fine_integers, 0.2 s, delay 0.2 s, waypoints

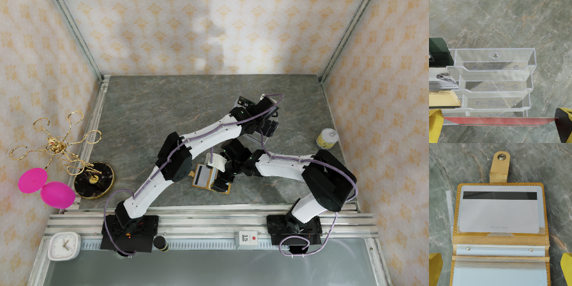R 189 -9 42, 10 58 -81, 98 -21 -3, 92. L 380 -198 140, 56 -39 -73, -56 -83 1, 84. Camera -189 15 960, 49 -2 -87, -1 -100 2
18940,-922,4226,-20698,-16576,-6481,9214,37995,-19841,13982,26141,-7931,10245,8426

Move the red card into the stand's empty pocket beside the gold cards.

19244,-661,4191,-20873,-16503,-6745,9280,39946,-20563,14235,25743,-7649,11163,7348
